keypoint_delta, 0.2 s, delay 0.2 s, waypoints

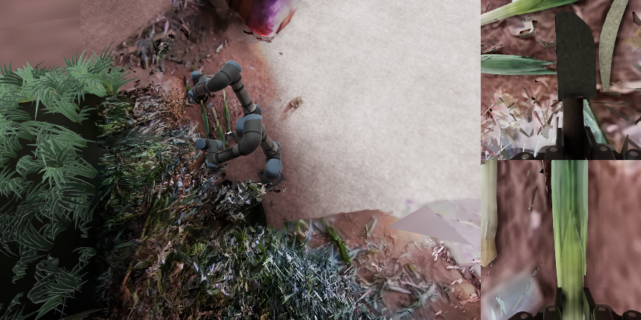R -351 1961 1372, 8 94 -35, -98 0 -21, 23. L -324 1868 950, -12 86 50, 18 52 -84, 22. Camera 1993, 0 92 39, 100 0 0

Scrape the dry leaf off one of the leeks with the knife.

R500500499529500507474500494 L500500500496488517504511481
